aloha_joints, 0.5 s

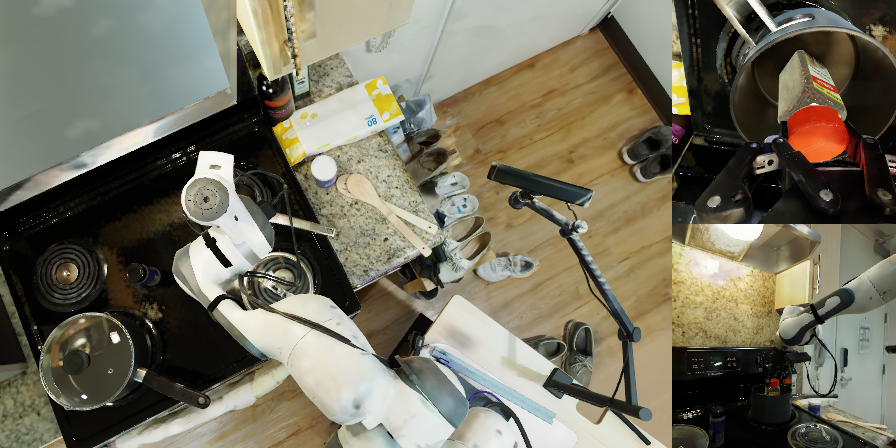R joints 2 23 -14 -97 5 139 0, 733 -135 198, 32 -8 -95, 22 98 -1, 56. Camera 356 -84 1223, 12 -16 -98, -80 -60 0
[0.034, 0.404, -0.239, -1.686, 0.095, 2.419, 0.002, 0.64]

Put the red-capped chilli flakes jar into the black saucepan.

[0.033, 0.390, -0.237, -1.719, 0.121, 2.452, -0.026, 0.20]
